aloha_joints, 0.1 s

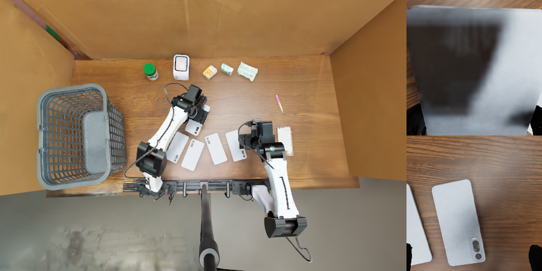R joints 4 69 56 -61 -5 0, 254 -220 163, 30 9 -95, 8 -99 -7, 94. L joints -25 118 98 -61 11 -2, 378 34 113, 6 -24 -97, -44 -88 19, 81. Camera 141 1 1019, 15 0 -99, 0 -100 0
[-0.428, 2.064, 1.712, -1.065, 0.191, -0.037, 0.86, 0.069, 1.213, 0.985, -1.066, -0.080, -0.006, 0.99]

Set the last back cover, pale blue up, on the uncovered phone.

[-0.465, 2.216, 1.820, -1.121, 0.034, -0.054, 0.81, 0.075, 1.211, 1.019, -1.082, -0.017, -0.019, 1.00]
